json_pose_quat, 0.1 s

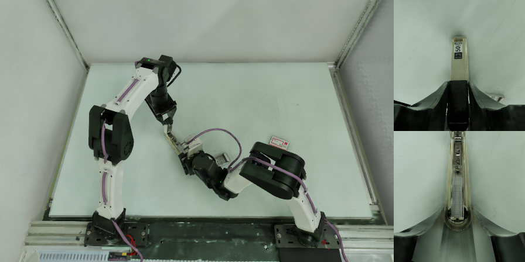R 282 89 21, 76 56 -33, 60 -80 0, 38. L 384 163 119, 9 9 -99, 55 -83 -2, 28. Camera -180 13 973, 51 3 -86, 2 -100 -3
{"right": {"position": [0.282, 0.089, 0.021], "rotation": [0.183, -0.775, -0.256, -0.548], "gripper": 0.038}, "left": {"position": [0.384, 0.163, 0.119], "rotation": [0.029, -0.956, -0.287, -0.054], "gripper": 0.028}}

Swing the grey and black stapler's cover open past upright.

{"right": {"position": [0.280, 0.086, 0.017], "rotation": [0.180, -0.779, -0.259, -0.542], "gripper": 0.000}, "left": {"position": [0.440, 0.198, 0.105], "rotation": [0.049, -0.942, -0.303, -0.136], "gripper": 0.023}}
